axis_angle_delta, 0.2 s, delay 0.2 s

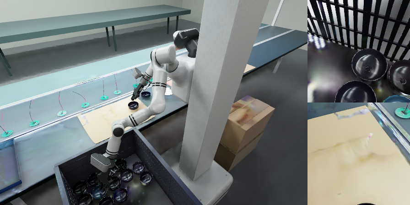R 262 275 69, 19 54 -82, 94 -35 -1, 13. L -145 699 -64, -18 47 -86, 93 37 0, 13. Camera -635 742 790, 64 -47 -60, -59 -81 0

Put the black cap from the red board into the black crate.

right position: 2.7 -6.3 0.4; rotation: 0.03 -0.16 -0.99 3.6; gripper: 1.3
left position: 1.9 -4.5 4.0; rotation: -0.07 0.00 -1.00 16.9; gripper: 1.2
